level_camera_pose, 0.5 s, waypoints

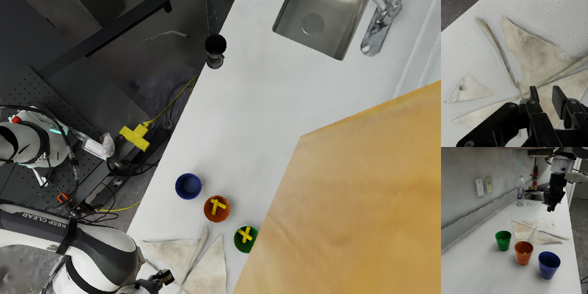R -164 778 -275, 5 100 -2, 86 -4 51, 23. Camera 966, 0 100 7, 100 0 0
R459694181505600498586496551023

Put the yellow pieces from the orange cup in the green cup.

R459695181505600498586497551088
